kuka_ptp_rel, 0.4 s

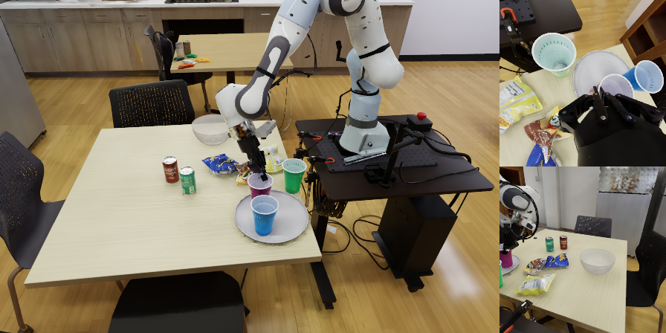R joints 12 26 3 -127 33 129 7, 424 205 114, -39 36 -85, 39 90 20, 7. Camera 578 1133 859, -9 -80 -60, -99 11 0

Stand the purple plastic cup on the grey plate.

PTP_REL {A1 -0.42, A2 -0.02, A3 0.38, A4 -0.08, A5 -0.21, A6 0.06, A7 0.10}
GRIP(6.8)
